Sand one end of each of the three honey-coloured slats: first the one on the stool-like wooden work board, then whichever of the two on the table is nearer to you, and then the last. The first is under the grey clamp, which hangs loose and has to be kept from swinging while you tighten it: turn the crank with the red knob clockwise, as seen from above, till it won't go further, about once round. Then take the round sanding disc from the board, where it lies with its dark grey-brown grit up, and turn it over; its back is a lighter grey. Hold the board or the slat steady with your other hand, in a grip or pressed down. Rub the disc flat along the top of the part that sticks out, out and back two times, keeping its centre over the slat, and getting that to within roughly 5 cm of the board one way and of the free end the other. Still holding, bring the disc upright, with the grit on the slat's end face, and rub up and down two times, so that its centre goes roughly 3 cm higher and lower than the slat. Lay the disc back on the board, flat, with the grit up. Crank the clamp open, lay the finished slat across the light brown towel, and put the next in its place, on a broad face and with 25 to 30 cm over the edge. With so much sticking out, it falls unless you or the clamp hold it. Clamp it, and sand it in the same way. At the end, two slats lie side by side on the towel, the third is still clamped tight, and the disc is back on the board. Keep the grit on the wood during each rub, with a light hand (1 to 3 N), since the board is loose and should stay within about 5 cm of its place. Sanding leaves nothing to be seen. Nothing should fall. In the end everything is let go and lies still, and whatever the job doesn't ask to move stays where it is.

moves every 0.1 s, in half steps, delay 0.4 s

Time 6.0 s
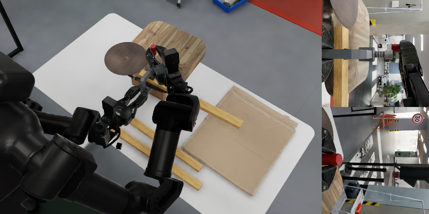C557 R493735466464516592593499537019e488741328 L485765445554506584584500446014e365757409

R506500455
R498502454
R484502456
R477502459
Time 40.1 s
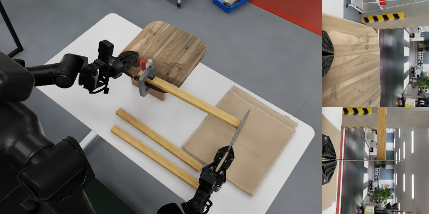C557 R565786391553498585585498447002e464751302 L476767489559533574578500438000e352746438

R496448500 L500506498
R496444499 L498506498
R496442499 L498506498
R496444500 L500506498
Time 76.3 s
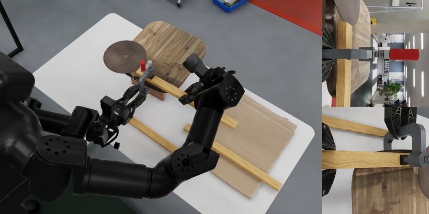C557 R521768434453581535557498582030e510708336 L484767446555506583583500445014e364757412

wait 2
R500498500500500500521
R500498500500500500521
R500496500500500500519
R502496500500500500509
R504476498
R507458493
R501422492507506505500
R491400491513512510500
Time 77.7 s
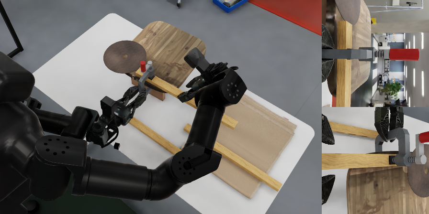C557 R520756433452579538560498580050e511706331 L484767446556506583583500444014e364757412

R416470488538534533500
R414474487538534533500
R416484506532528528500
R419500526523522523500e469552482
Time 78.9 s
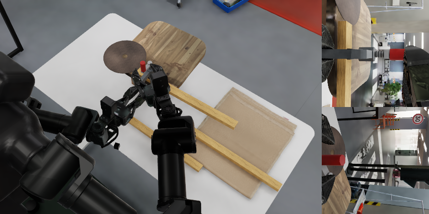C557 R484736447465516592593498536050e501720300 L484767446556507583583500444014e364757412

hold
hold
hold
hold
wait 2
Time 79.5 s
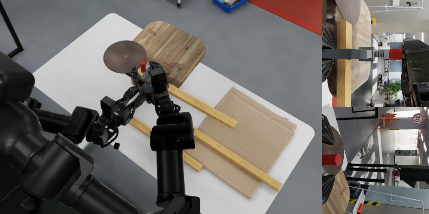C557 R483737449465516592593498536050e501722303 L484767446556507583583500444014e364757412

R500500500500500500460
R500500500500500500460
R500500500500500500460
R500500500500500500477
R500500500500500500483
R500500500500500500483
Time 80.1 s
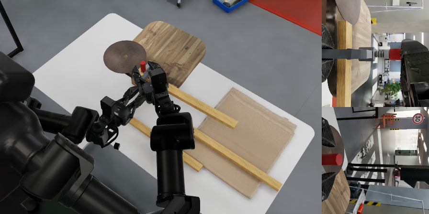C557 R483737449465516592593498536042e501722303 L484767446556507583583500444014e364757412

R500500500500500500483
R495500505
R489498507 L500498500
R484498516
R481498523 L500498500
R482496532 L500496500
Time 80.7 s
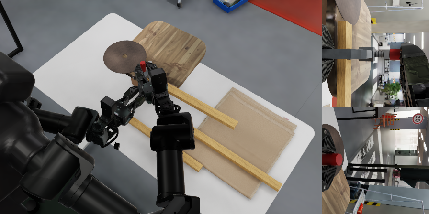C557 R483737450465516592593498536018e501722303 L484767446556507583583500444014e364757412

R485496538
R495496543 L500496500
R503496544
R515496542 L500496500
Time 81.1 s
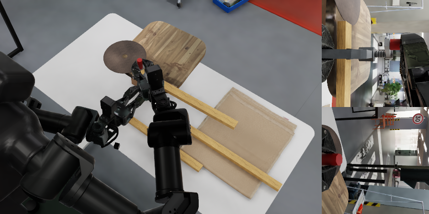C557 R480737453465516592593498536019e501724307 L484767446556507583583500444014e364757412

R523496539
R532496530 L500496500
R537496524
R544496515 L500496500
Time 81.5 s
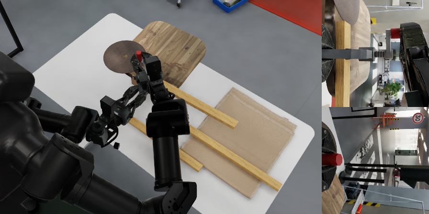C557 R480736462465516592593498536019e500727315 L484766446556507583583500444014e364757412

R547494506 L500496500
R548496494 L500496500
R551496486 L500496500
R547496474 L500496500
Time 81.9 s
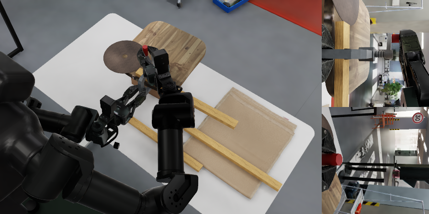C557 R486735467465516592593498536019e501728321 L484766446556507583583500444014e364757412

R540496467 L500496502
R529496460 L500496502
R519498455 L500496502
R504500453e495496456 L500498504
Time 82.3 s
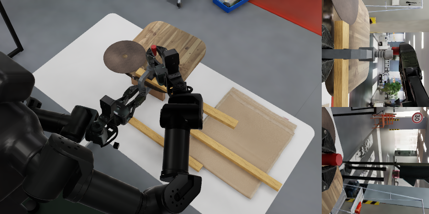C557 R494735466465516592593498536019e502726321 L484765445556507583583500444014e364757412

R494500452e494496454
R482500456
R473502459
R462502468
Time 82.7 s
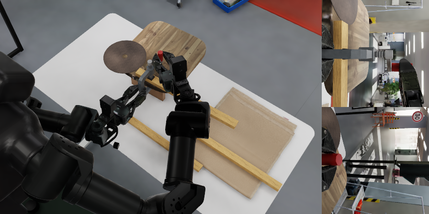C557 R499734458465516592594498535019e503723314 L484765445556507583583500444014e364757413

R455500475
R448500484
R440502491
R446502503
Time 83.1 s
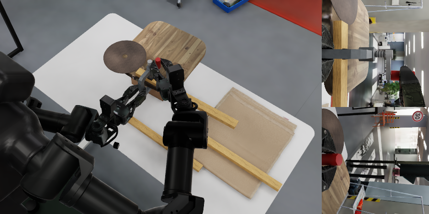C557 R496734450466516593594498534018e502722305 L484765445556506583583500444014e364757413

R453500508
R471500512
R481500510
R489500505
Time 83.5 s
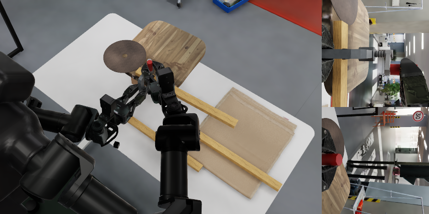C557 R488734448466516593594498535018e501721302 L484765446555507583583500445014e364757413

R494500503
R494500501
R494500501
R494500501
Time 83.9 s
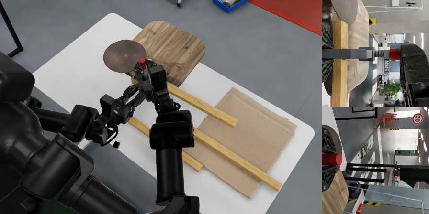C557 R483734450465516592593498535019e500723303 L484765446555507583583500445014e364757413

R494500501
R494500501
R494500501
R494500501
R494500501
R494500501
R494500501
R494500501
R496500499500498500521 L500500496500500500525
R496500499500498500521 L498500496500500500525
R503496479500500500519 L485498478498500500522
R515492458500500500508 L469498466500498500509
R525496424497504508500 L436506454
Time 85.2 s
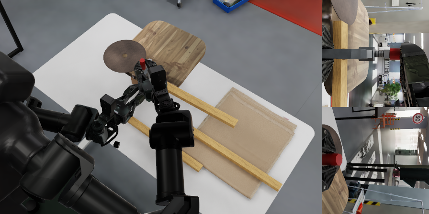C557 R483734450465517592594498535019e501723303 L484765446555506583583500445015e364757413

R522500401496506517500 L407514453
R489532427490514535500 L396530505502500498500e396502489
R453558464487520554500 L398540555e386492504
R427568481488520562500 L390550590504496501500
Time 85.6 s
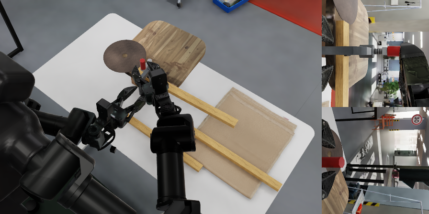C557 R484733444465515592593500536038e501719298 L480764440556506583583500444037e360757411

R424566487488520564500 L397540592506498499500
R427562497490520564500 L401536595
R430560505492520564500 L402532599504500500500e417462531
R436558522496522565500e406602510 L404522605504502500500e419456530
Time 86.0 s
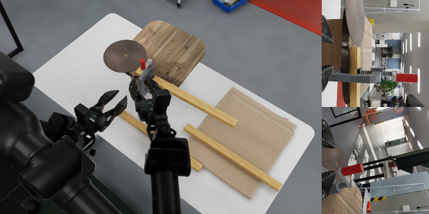C557 R480738433472511595593529524038e497713286 L462769442558503582582499442038e342756412

R442558535500522564500e390608522 L401522609502502502500
R448556553504524564500 L411510608502504500500
R454556564504526562500 L415506607502504502500
R452556568504526562500 L432502587504502501500
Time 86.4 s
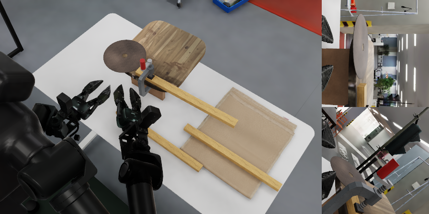C557 R467750434483506598572569508038e485729286 L444775459560500580580499440038e324749420

R454554570506526562500 L448498567504500501500
R465546577506522550500 L472500536
R474538584503516540500 L486498520
R496518581503510522500 L493496509
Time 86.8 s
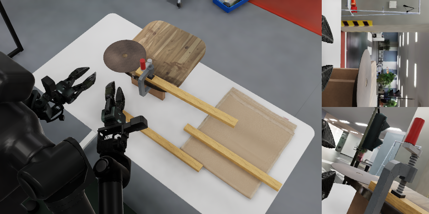C557 R458759443498500600540592501038e464747293 L429778476564501577577499436038e313740427

R507506574501504506500 L493496509
R516502563e536504564 L493496509
R515500557e546502559 L495496509
R504500532 L495498507
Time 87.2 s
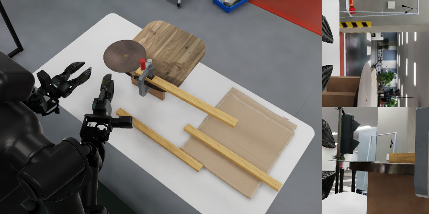C557 R450768459514498599504600501038e442757309 L423779484565500576576501435038e310736430

R503502510 L497498504
R500504500
hold
hold
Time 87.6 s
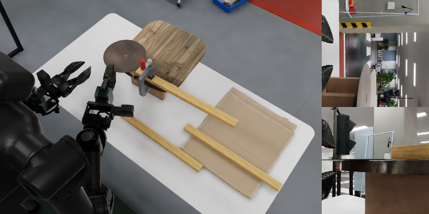C557 R452768473516498599501600502038e445758323 L423778484564500577577501436038e310736430

hold
R502502500500500500462 L500500500500500500463
R502500500500500500462 L500500500500500500463
R502500498500500500472 L500500500500500500473
R500500498500500500491 L500500500500500500492
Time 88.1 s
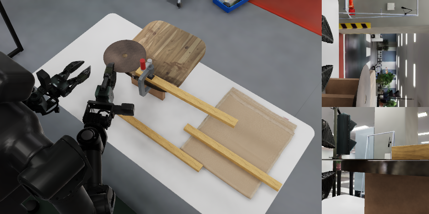C557 R452769474516498599501600502038e445758324 L423778485564500577577501436038e310736430

R500502500
R500502500
R500500498
R497478492
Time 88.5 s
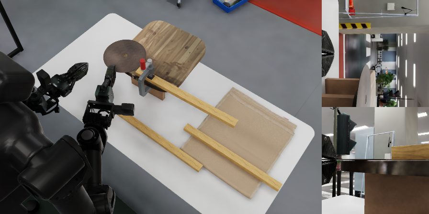C557 R452768474516498599501600502002e446758324 L423778485564500577577501436000e310736430

R492458487
R487446447503486479499
R485450409503472461499e603474404
R497468381502468449499e629450385
R489468376503462445499
R501476377505464441499
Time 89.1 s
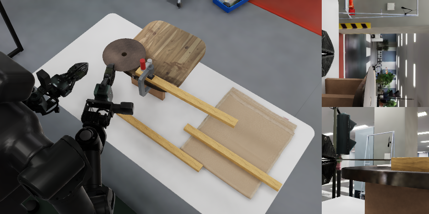C557 R451763471514498599504600501002e449757320 L422778485564500577577501436000e310736430

R518474383508468438499
R535478395510472438499 L512484497496500502500
R546482403514476438499 L523468491494500503500
R564484415520480437499e549408454 L546434484493498505500
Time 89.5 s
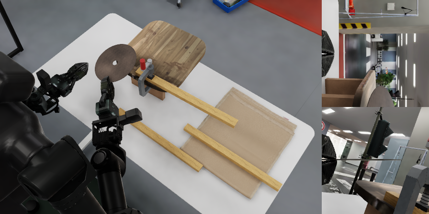C557 R449757448489496599538592508002e471746300 L422778485564500577577501436000e310736430

R571490423523482439499 L562416482489496507500
R584494429522486437499 L582398480487500506500
R584496431522486437499 L591402485487500508500
R583498437522492437499 L607426501489502507500
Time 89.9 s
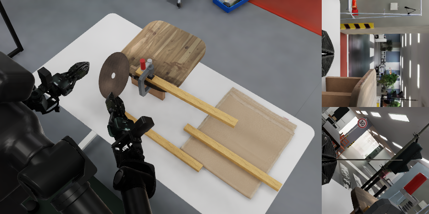C557 R457753426467496594572564527002e489725286 L425775484563505578578501437000e310734432

R584500443522498435499 L621450515489502505500
R580502450520504435499 L621476529491502505500e617548514
R583502457520510435499 L621488535491504505500e620538509
R578504464520516437499 L609504537491502507500
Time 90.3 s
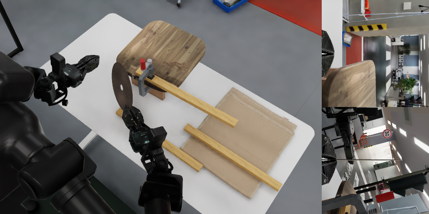C557 R470750413456497590586526543002e495712281 L437763481560518578579501439000e314733437

R577504470521522439499 L603502537493502507500
R571504471519522439499 L567520524495502505500
R571502473519522439499 L534530512
R567504488515524440499e527434521 L510536501
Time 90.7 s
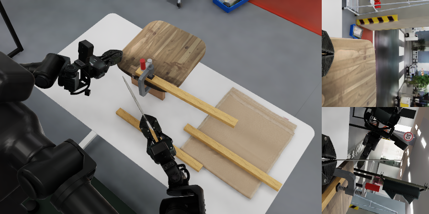C557 R488750402460504592587470539002e498702280 L464760485560530574578500437000e338742440

R561508500511528440499 L506530497
R543508523507530443499 L504522498
R531514540503534445499e517466524 L503518496
R518516562500540450499e488536487 L503508496
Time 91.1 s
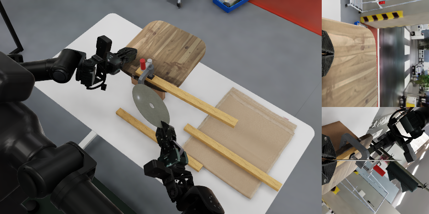C557 R502750397476504597572434520002e500695280 L475763490560534573577501436000e350744441

R506518580496542454499 L501508496
R507508590501546458499 L501508496
R516500593503546457499e384736506 L501508494
R493510573503530473499e412670537 L501508494
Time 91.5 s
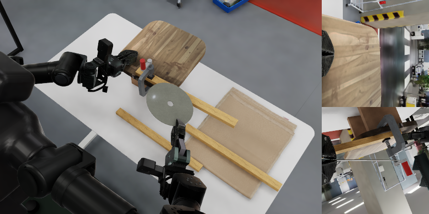C557 R516754402507504600533406502002e502688284 L475767490560533573577501437000e350745440

R480522551500516486499 L501508496
R485518526499504492499 L501508496
R491506509 L501506496
L501506496
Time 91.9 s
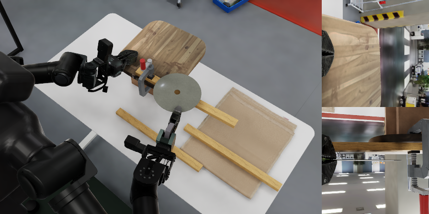C557 R518759419537500593501400500002e487721280 L475767490560533573577500437000e350745440

L501506496
L500506496
L500506496
L500506496
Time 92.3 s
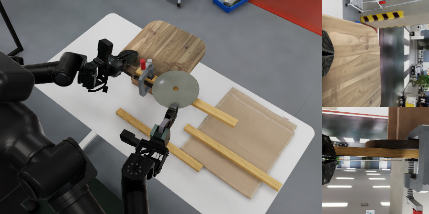C557 R516761423541499591496400500002e482731285 L475767490560533573577500436000e350745440

L500506496
L500506496
L500506496
L500506496
L500506496
L500506496
R500506502 L500506496
R501512506498500498499 L500506496
R499514506 L500506496
R497512504 L500506496
R517508488 L500506496
R539506473 L500506496
R565504458 L500506496
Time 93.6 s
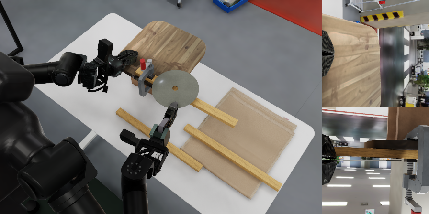C557 R516762424541498591495400500002e482732285 L475767490560533573577500436000e351745440

R572504451 L500506496
R582504443 L500506496
R586504443 L500506496
R589502440 L500506496
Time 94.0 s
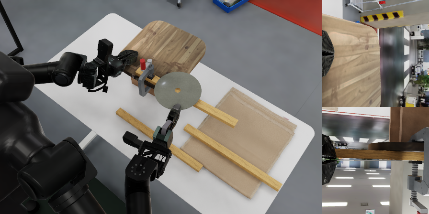C557 R520763421540498592496400500002e484729284 L475767490560533573577500436000e351745440

R591502438 L500506496
R591504438 L500506496
R591504440e514472496 L500506496
R584504443e510480499 L500506496
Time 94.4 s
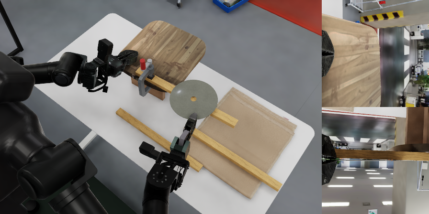C557 R535763411540498592496400500002e489719280 L475767490560533573577500436000e351745440

R582504443 L500506496
R570504451 L500506496
R565502458 L500506496
R521502489 L500506496
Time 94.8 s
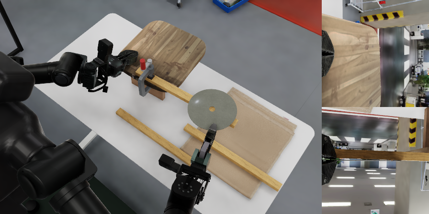C557 R551763400540498592496400500002e493712279 L475767490560533573577500436000e351745440

R478502517 L500506496
R438506538 L500506496
R427506543 L500506496
R420506550 L500506496
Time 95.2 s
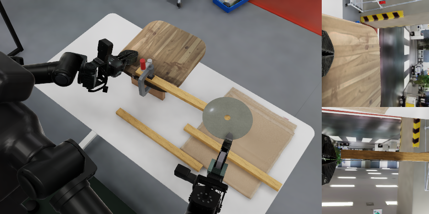C557 R563763392540498591495400500002e494710280 L475767490560533573577500436000e351745440

R416506553 L500506496
R410508556 L500506496
R408506558 L500506496
R408506558 L500506496
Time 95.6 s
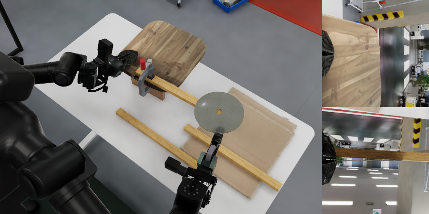C557 R553762399541498591494400501002e493712279 L475767490560533573577500436000e351745440

R412506557e464560515 L500506496
R420506552e464558517 L500506496
R425506548 L500506496
R435506540 L500506496
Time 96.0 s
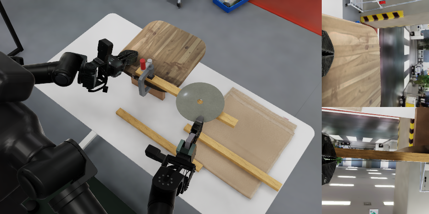C557 R536762411541498591494400501002e488720280 L475767490560533573577500436000e351745440

R440506538 L500506496
R489506505 L500506496
R530506478 L500506496
R565504458 L500506496
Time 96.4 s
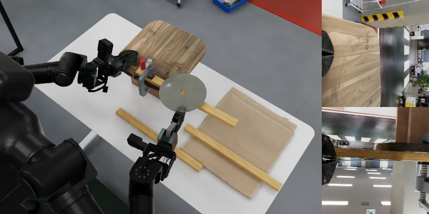C557 R521762421541498591494400501002e482730283 L475767490560533573577500436000e351745440

R573504453 L500506496
R582504445 L500506496
R585504441 L500506496
R589502438 L500506496
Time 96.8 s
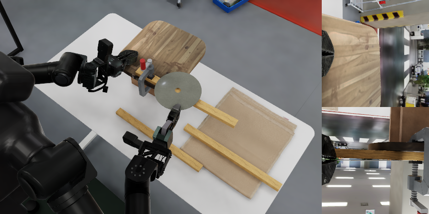C557 R520763421540498592496400500002e482731283 L475767490560533573577500436000e351745440

R591502438 L500506496
R591504438 L500506496
R589504440 L500506496
R584504443e512480500 L500506496
